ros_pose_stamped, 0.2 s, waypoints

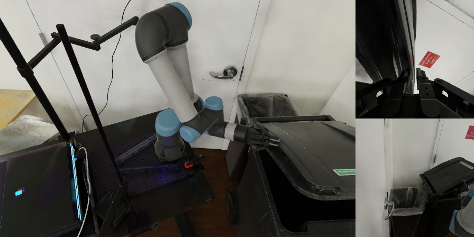R 348 -275 268, 63 -74 23, 16 41 90, 12. Camera -208 -623 1014, 25 61 -75, 93 -38 0
pose: {position: {x: 0.3475, y: -0.2747, z: 0.2677}, orientation: {x: 0.529, y: 0.327, z: 0.117, w: 0.774}}
gripper: {position: 0.0120}

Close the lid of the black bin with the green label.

pose: {position: {x: 0.3456, y: -0.2829, z: 0.2555}, orientation: {x: 0.550, y: 0.319, z: 0.129, w: 0.761}}
gripper: {position: 0.0118}
